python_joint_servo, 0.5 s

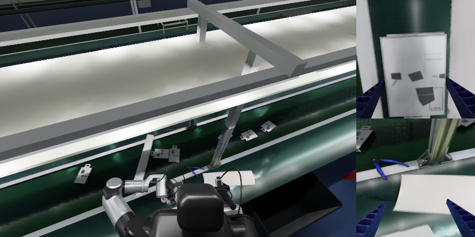R joints 25 -12 8 -135 -12 48 -93, 336 -216 88, 80 12 -59, 14 -99 -2, 103. L joints -61 56 -78 -121 56 64 74, 278 91 55, 10 -24 -97, -94 -34 -1, 102. Camera -50 38 1284, 65 0 -76, -2 -100 -2
right.servo_j([0.435, -0.203, 0.134, -2.351, -0.210, 0.837, -1.621])
right.gripper.move(0.103)
left.servo_j([-1.066, 0.978, -1.359, -2.120, 0.972, 1.115, 1.298])
left.gripper.move(0.102)

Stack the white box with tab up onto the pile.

left.servo_j([-1.076, 0.993, -1.344, -2.144, 1.001, 1.123, 1.295])
left.gripper.move(0.103)
